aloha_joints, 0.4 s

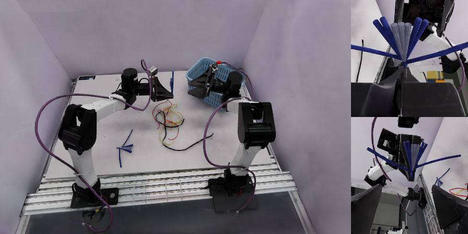R joints -4 100 55 55 -72 84, 386 -158 263, 37 93 5, 28 -6 -96, 82. L joints -26 114 82 21 61 -70, 365 -62 242, 4 -99 -10, -18 -11 98, 3. Camera -186 -46 864, 57 -4 -82, -8 -100 -1
[-0.459, 1.987, 1.423, 0.369, 1.057, -1.222, 0.04, -0.065, 1.743, 0.961, 0.960, -1.250, 1.459, 0.95]

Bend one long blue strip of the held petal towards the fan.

[-0.480, 2.020, 1.432, 0.550, 1.015, -1.352, 0.00, -0.033, 1.763, 0.904, 1.128, -1.176, 1.606, 0.96]
